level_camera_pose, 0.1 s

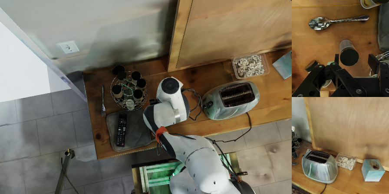R 90 1328 270, -2 100 -1, -99 -2 -17, 61. Camera 1448, 0 97 23, 100 0 0
R523832317498600499401498483061

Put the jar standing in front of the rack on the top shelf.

R523832320500600500401500485062
